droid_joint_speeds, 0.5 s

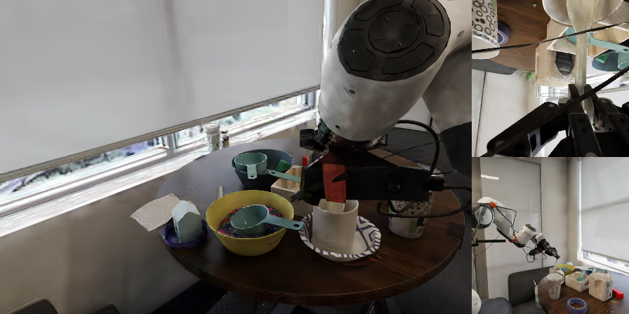R joints 28 -3 9 -116 -57 101 111, 542 153 195, 46 -68 -58, 82 57 -1, 12. Camera 292 618 401, 69 -62 -38, -69 -72 -7

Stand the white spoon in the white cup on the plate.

[-0.01, 0.08, -0.01, -0.09, -0.04, 0.10, 0.15, 1.00]
